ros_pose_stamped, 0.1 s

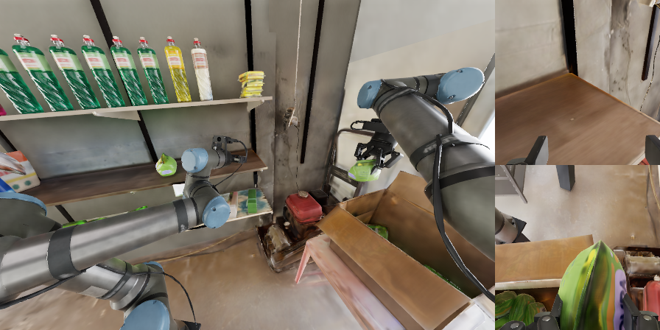R 431 -404 478, -17 38 -91, 91 41 0, 52. L 543 126 493, 91 -25 -33, -28 -96 -3, 87. Camera -101 -26 761, 89 14 -43, 12 -99 -7
right_pose: {position: {x: 0.4310, y: -0.4041, z: 0.4777}, orientation: {x: -0.530, y: -0.821, z: -0.114, w: 0.178}}
right_gripper: {position: 0.0523}
left_pose: {position: {x: 0.5430, y: 0.1258, z: 0.4926}, orientation: {x: 0.807, y: -0.126, z: 0.573, w: 0.068}}
left_gripper: {position: 0.0871}

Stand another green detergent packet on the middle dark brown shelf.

right_pose: {position: {x: 0.4308, y: -0.4041, z: 0.4777}, orientation: {x: -0.530, y: -0.821, z: -0.114, w: 0.178}}
right_gripper: {position: 0.0133}
left_pose: {position: {x: 0.5297, y: -0.0211, z: 0.4980}, orientation: {x: 0.794, y: -0.233, z: 0.543, w: 0.142}}
left_gripper: {position: 0.0876}
